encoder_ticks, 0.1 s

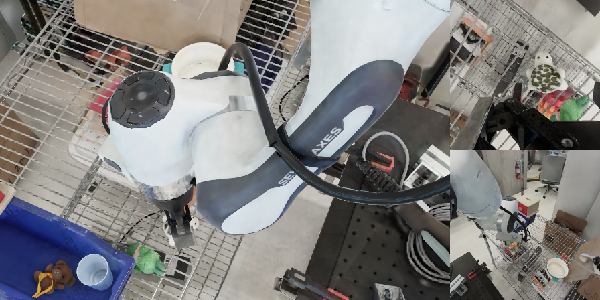R joints -16 37 29 -117 -32 145 -5, 559 138 86, -3 -1 -100, -65 76 1, 80. Camera 371 351 848, 20 -41 -89, -90 -45 0
1867,2474,2377,712,1681,3696,1991,80

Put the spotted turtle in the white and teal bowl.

1871,2493,2370,727,1664,3719,1977,80
